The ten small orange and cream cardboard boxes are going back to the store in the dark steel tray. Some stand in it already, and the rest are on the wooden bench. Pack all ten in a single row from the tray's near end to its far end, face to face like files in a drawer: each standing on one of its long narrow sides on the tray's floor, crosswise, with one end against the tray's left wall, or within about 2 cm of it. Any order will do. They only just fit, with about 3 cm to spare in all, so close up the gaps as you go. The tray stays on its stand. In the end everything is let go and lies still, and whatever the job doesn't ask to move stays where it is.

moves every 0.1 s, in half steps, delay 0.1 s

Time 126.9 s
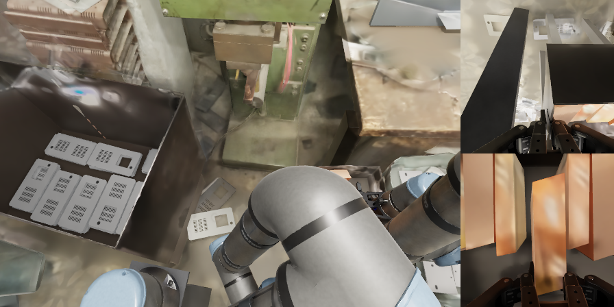C562 R591728307487599501505499600032 L564718252565576499502500600005

R500504502500502500517
R500502502500500500517
R500502502500500500514
hold
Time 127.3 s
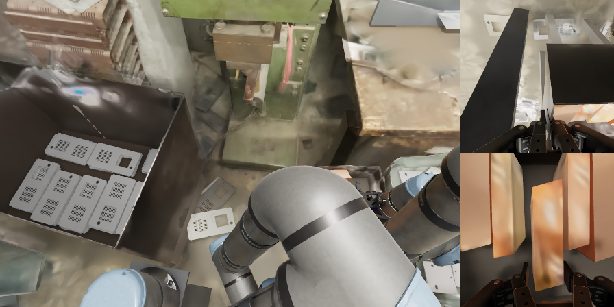C562 R591729308487599501506499600049 L564718252565576499502500600005

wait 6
R521496498501500496500
R542494497500500492500
R564492496499500485500
R579490493498500481500
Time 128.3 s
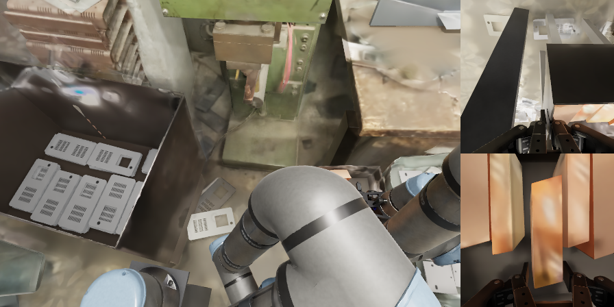C562 R593729308488599502506499600049 L564718252565576499502500600005

R569492495499500485500
R552494497500500490500
R533496501
R520498502
